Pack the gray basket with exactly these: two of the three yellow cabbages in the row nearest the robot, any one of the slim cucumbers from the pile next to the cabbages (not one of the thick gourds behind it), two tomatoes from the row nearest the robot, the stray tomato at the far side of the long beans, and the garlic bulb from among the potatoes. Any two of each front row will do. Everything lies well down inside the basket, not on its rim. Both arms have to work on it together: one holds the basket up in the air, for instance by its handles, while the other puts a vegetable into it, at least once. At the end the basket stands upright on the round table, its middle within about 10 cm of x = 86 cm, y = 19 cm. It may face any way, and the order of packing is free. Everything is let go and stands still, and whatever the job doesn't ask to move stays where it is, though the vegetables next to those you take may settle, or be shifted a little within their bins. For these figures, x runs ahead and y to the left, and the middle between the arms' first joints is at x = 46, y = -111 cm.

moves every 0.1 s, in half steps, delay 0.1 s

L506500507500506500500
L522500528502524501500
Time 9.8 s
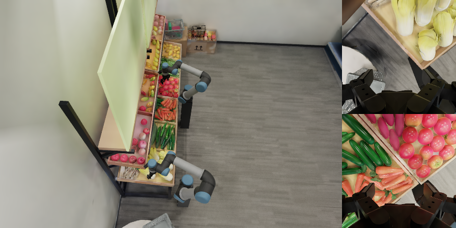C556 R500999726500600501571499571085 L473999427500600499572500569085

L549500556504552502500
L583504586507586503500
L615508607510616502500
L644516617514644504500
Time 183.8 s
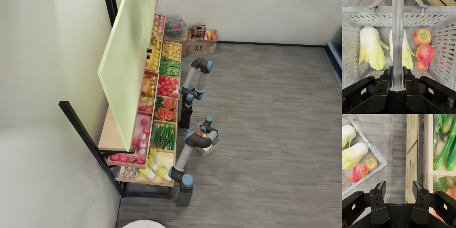C556 R563999632489595470401490506047 L626999594500600500444500583017

R388406498484534519500
R381400499483536521500
R414428499489526515500
R438448500490518511500
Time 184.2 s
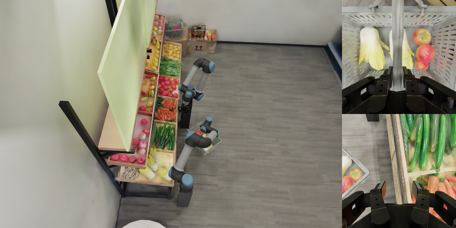C556 R549999632476591466404483521047 L626999594500600500444500583017

R462468500495512506500
R478482501496506503500
R487490500
R489494499
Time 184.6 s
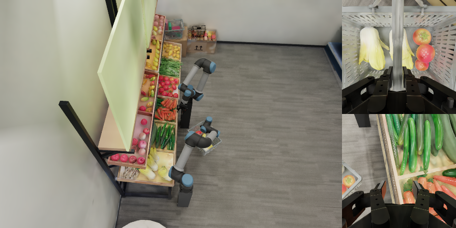C556 R544999632471589465406480527047 L626999594500600500444500583017

R494496499
R496498498
hold
hold
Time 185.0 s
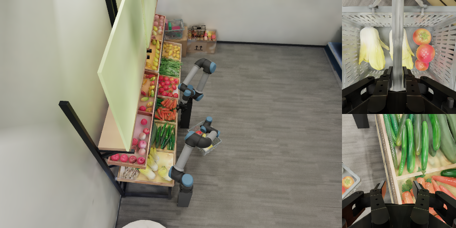C556 R543999632471589465406480528047 L626999594500600500444500583017

hold
R503504499
R503504499
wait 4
R496502498
R486512491
R470524479499500502500
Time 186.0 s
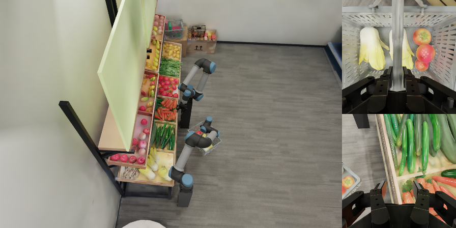C556 R543999632471589465406480528047 L626999594500600500444500583017

R450542465
R431560454498498504500
R416580447496498503500
R404596446496496505500
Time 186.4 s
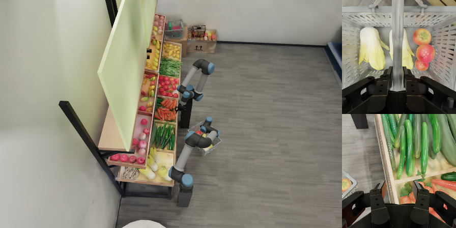C556 R538999628470589465406480528047 L626999594500600500444500583017

R399610448496496505500
R400622455495496506500
R404628464495496506500
R413628474495496506500
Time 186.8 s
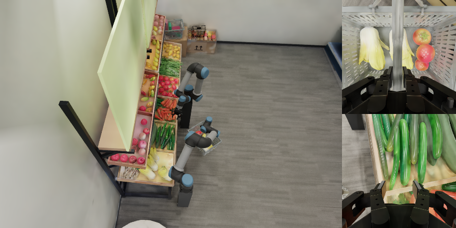C556 R527999621469588462406478526047 L626999594500600500444500583017

R425622485496496505500
R437612493496498505500
R452594499
R463570503
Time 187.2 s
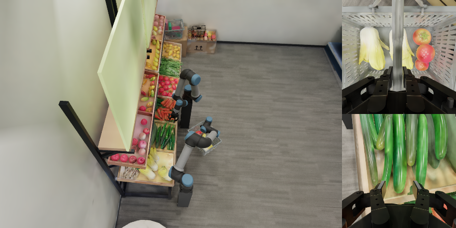C556 R518999619468586460406477525047 L626999594500600500444500583017

R477544502
R484526501
R490512502
R493506501
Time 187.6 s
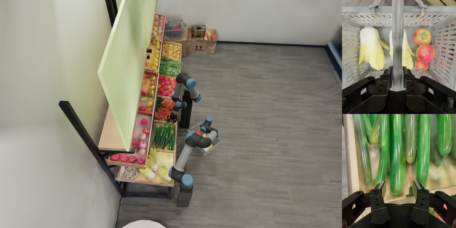C556 R515999619468586460406476525047 L626999594500600500444500583017

R495502502
R495500502
R496500500
hold
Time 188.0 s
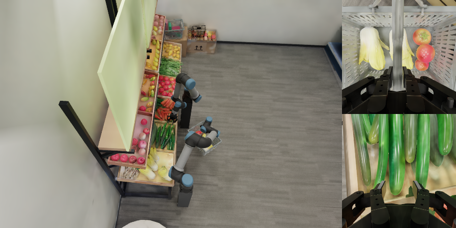C556 R514999619468586460406476525047 L626999594500600500444500583017

hold
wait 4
R499508497
R496514494
R495520491
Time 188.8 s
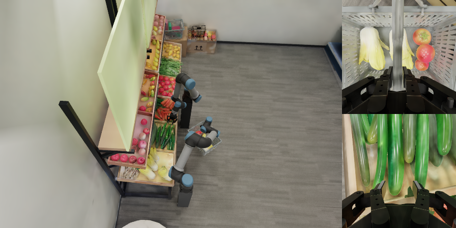C556 R514999619467585460406476525047 L626999594500600500444500583017

R494522489
R493526488
R493526486
R493528486
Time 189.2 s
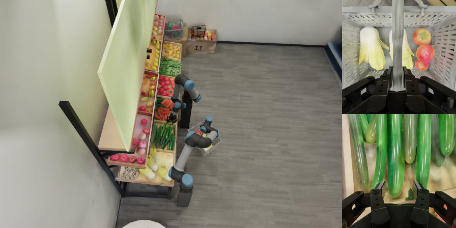C556 R513999618468586460406476525047 L626999594500600500444500583017

R493526486
R496520489
R495520491
R497518492
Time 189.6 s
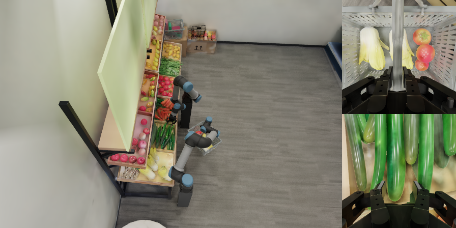C556 R512999616468586460406476525047 L626999594500600500444500583017

R497518492
R497518492
R497516492
R497516492
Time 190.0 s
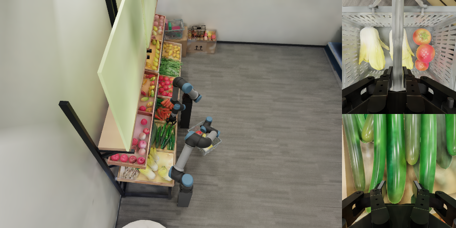C556 R511999615468586460406476525047 L626999594500600500444500583017

R497512492
R497512492
R499510493
R498510495
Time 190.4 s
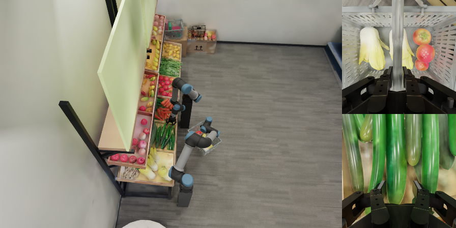C556 R511999615468586460406476525047 L626999594500600500444500583017

R500510496
R500510496
R500508496
R500508496
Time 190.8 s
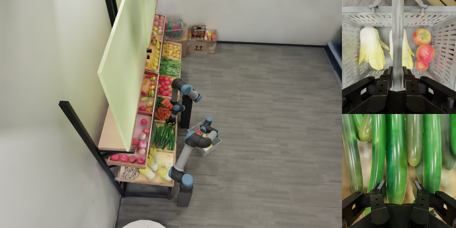C556 R510999614468586460406476525047 L626999594500600500444500583017

R500508496
R500508496
R500508496
R500508496
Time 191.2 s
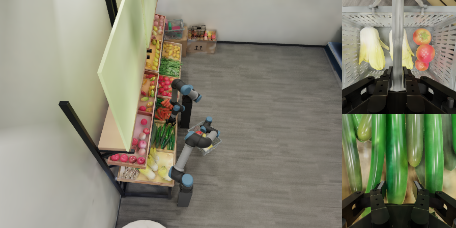C556 R510999614468586460406476525047 L626999594500600500444500583017

R500508496
R500506496
R500506496
R499504497
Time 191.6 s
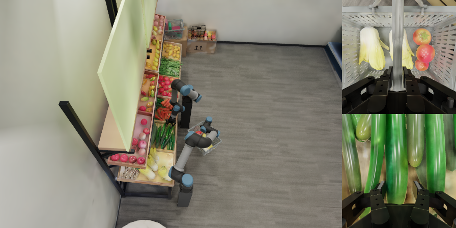C556 R510999613468586460406476525047 L626999594500600500444500583017

R501504498
hold
hold
hold
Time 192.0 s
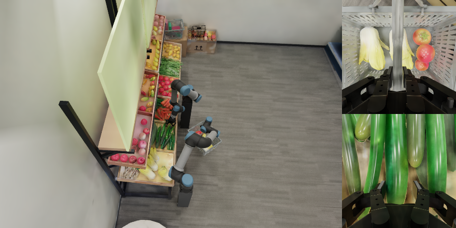C556 R510999613467585460406476525047 L626999594500600500444500583017

R501500498500498500460
R501500498500498500460
R500500500500498500460
hold
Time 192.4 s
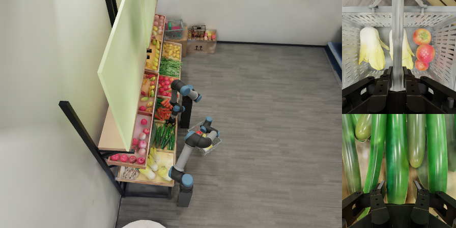C556 R510999613467585459406476525042 L626999594500600500444500583017

R500500500500500500464
R502498501500500500466
R502498501500500500467
R502498501500500500467
